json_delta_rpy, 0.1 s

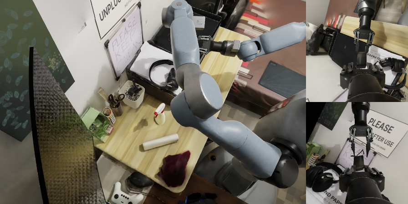R 608 -47 346, 80 59 -3, 52 -68 51, 32. L 619 -19 384, 27 -44 -86, -61 61 -51, 52. Camera 145 566 1141, 35 -30 -89, -65 -76 -1

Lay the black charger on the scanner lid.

{"right": {"position": {"x": 0.4, "y": -0.3, "z": 0.0}, "grip": 0.17}, "left": {"position": {"x": -0.4, "y": 0.5, "z": -0.2}, "rotation": {"roll": 0.1, "pitch": 0.3, "yaw": 0.1}, "grip": 0.56}}
